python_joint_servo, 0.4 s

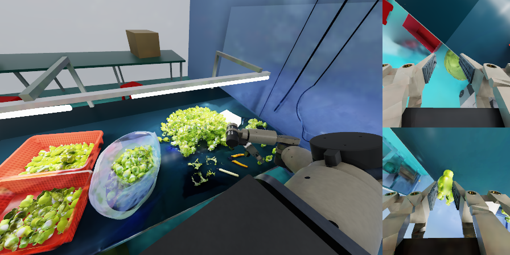R joints 146 -49 21 89 59 -130 154, 243 -652 40, -51 -53 -68, 85 -43 -29, 25. L joints -106 -34 75 -108 -45 117 -31, 364 783 168, 12 23 -96, 53 -84 -14, 42. Base. Head -31 43. Camera 114 -30 678, 61 -42 -67, -53 -85 5
right.servo_j([2.543, -0.863, 0.366, 1.557, 1.029, -2.274, 2.691])
right.gripper.move(0.025)
left.servo_j([-1.857, -0.596, 1.304, -1.885, -0.788, 2.038, -0.543])
left.gripper.move(0.042)
base.move(0.000, 0.000, 0.000)
head.move(-0.549, 0.750)

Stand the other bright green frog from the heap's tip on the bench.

right.servo_j([2.542, -0.862, 0.370, 1.561, 1.028, -2.277, 2.690])
right.gripper.move(0.022)
left.gripper.move(0.043)
